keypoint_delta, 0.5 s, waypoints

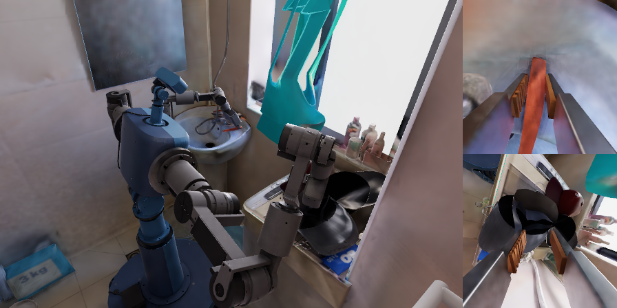R 248 550 616, 20 83 52, 38 -55 74, 27. L 39 848 1545, 40 88 25, 48 2 -88, 18. Camera 1640, 0 56 83, 100 0 0

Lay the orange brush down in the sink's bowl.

R500500500502498503498503496 L488471489491499516508500485
